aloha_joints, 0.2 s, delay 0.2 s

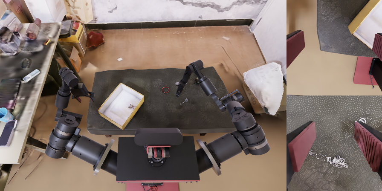R joints -56 71 84 -79 36 101 -26, 534 -245 62, 5 3 -100, 83 -56 3, 52. L joints 50 71 -97 -112 -48 142 -50, 383 467 245, 2 -2 -100, 4 -100 2, 86. Camera -170 39 1327, 48 2 -88, -1 -100 -2
[0.869, 1.239, -1.686, -1.960, -0.833, 2.474, -0.881, 1.00, -0.971, 1.242, 1.471, -1.387, 0.630, 1.769, -0.446, 0.60]

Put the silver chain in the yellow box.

[0.869, 1.239, -1.686, -1.960, -0.833, 2.474, -0.881, 1.00, -1.039, 1.305, 1.611, -1.451, 0.529, 1.818, -0.047, 0.62]
